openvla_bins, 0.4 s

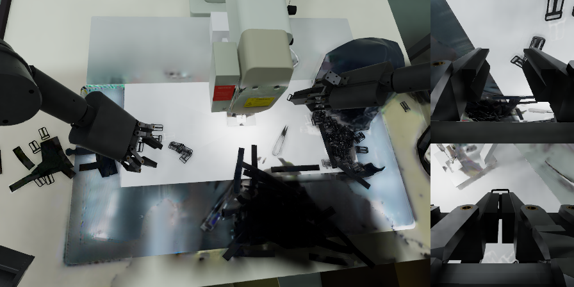R 223 -122 623, -53 -2 85, 50 -81 29, 3. L -150 26 565, 33 35 88, 21 -93 30, 34. Camera 640, 9 -29 -95

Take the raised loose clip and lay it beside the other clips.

102 166 76 127 128 115 0 128 128 128 128 128 128 118
